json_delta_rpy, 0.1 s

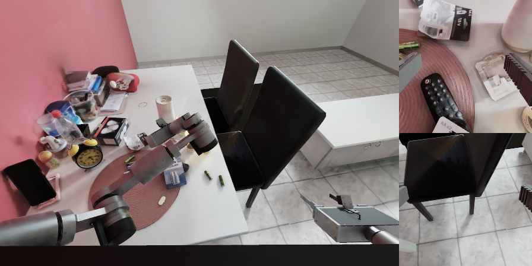R 394 -387 123, 78 3 -62, 2 -100 -2, 92. L 646 169 162, 52 49 -70, 69 -72 1, 68. Base. Camera 143 -2 674, 71 0 -71, 0 -100 -1

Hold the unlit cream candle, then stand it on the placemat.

{"base": {"forward": 4.8, "left": -0.6, "turn_left": -0.4}}
